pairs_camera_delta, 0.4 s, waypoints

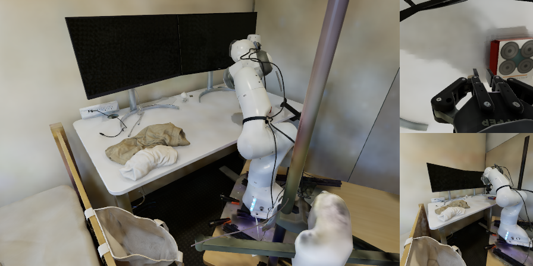R 329 -278 1476, 1 90 44, 41 39 -82, 23. Camera 609, 0 -86 -51

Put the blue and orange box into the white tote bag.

position x=+13 y=+83 z=+8 rotation rx=-11.7 ry=+0.4 rz=-8.1 grip=-1
